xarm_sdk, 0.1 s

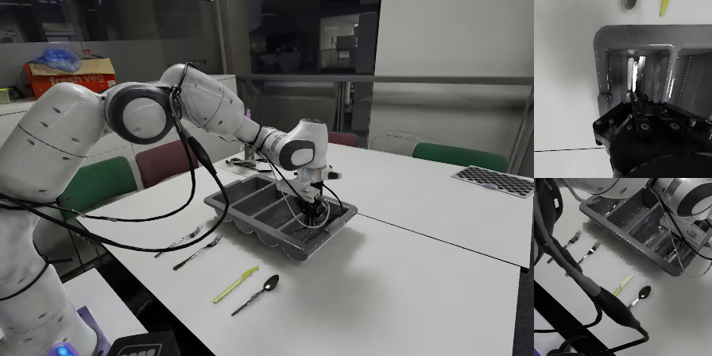R 687 -204 104, -3 1 -100, 2 100 1, 10. Camera 35 -645 639, 66 63 -42, 67 -74 -6
arm.set_servo_cartesian([686.5, -203.5, 103.9, 179.4, -1.6, 178.6])
arm.set_gripper_position(96)

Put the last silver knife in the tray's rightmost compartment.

arm.set_servo_cartesian([691.2, -204.9, 82.8, 179.7, -0.1, 178.6])
arm.set_gripper_position(0)
